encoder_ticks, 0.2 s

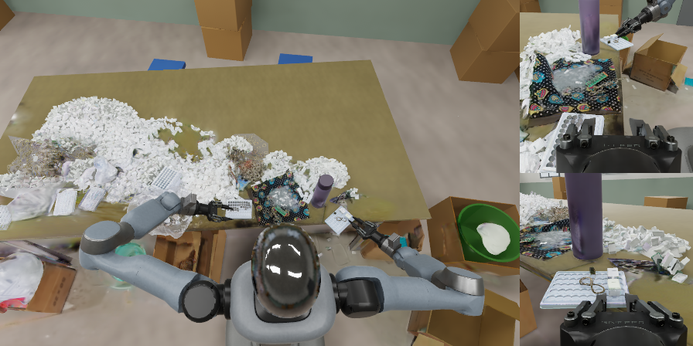R joints -68 14 -20 76 67 44 -27, 384 -411 13, 76 55 -35, 59 -81 1, 26. L joints 139 26 -69 -91 -61 -21 47, 403 180 119, 3 -82 -58, -100 -3 0, 49. Camera -86 41 1325, 50 0 -86, -4 -100 -2
1270,2209,1824,2912,2815,2549,1746,26,3632,2339,1260,1016,1358,1805,2580,49

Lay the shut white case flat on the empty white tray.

1266,2199,1824,2922,2819,2550,1749,26,3632,2339,1260,1016,1358,1805,2580,50
